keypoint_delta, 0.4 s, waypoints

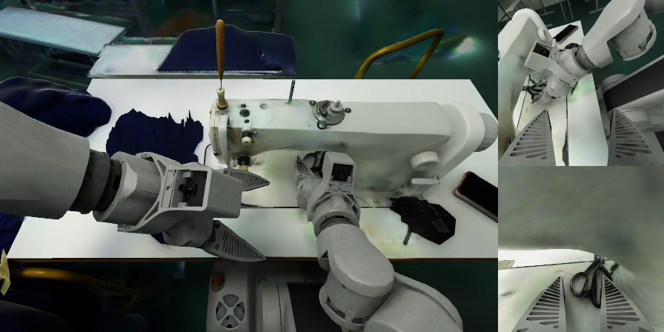R 160 506 312, 9 54 84, 99 0 -11, 67. L 19 392 133, 64 76 12, -9 23 -97, 109. Camera 531, 0 86 51, 100 0 0

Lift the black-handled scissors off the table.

R499504500495502498504502498 L500500500500500496500499505
